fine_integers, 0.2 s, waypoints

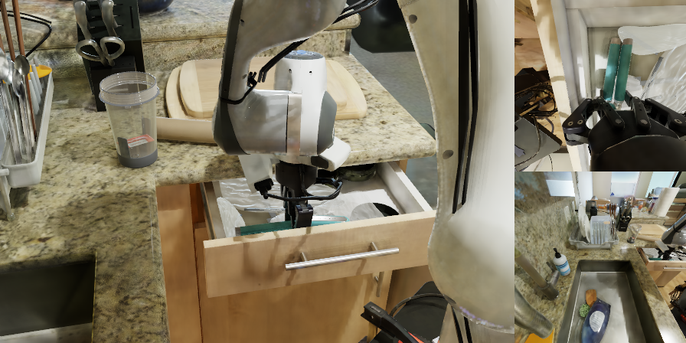R 430 -220 -105, -1 0 -100, 81 -59 -1, 51. Camera -72 426 555, 57 -62 -54, -73 -68 0
43005,-22038,-10489,-27938,-14243,109,5119

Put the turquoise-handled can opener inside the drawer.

42862,-22290,-10619,-27912,-14382,-7,1091
